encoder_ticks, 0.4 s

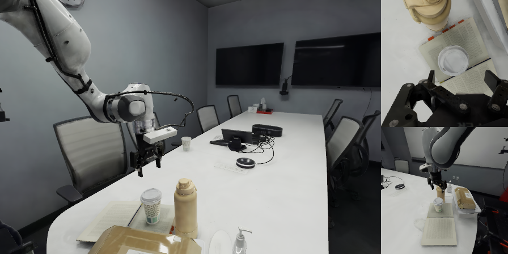R joints 1 22 -2 -120 -8 141 -81, 582 -26 269, -1 -9 -100, -100 8 0, 88. Camera 111 -532 638, 81 53 -26, 55 -84 -1
2060,2293,2021,688,1952,3647,1125,88

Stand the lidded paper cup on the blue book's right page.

done
